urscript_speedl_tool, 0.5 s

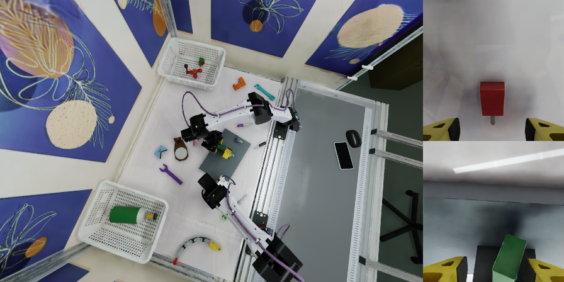R 28 796 156, 36 89 -27, 53 4 85, 34. L 0 819 -106, -15 97 -21, 84 1 -55, 43. Camera 847, -1 97 23, 100 1 0

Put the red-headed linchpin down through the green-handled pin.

speedl(in_tool([0.001, 0.001, -0.001, 0.01, -0.01, 0.00]), a=5) # right
rq_move(158) # right
speedl(in_tool([0.001, 0.001, 0.014, 0.00, 0.00, 0.00]), a=5) # left
rq_move(138) # left
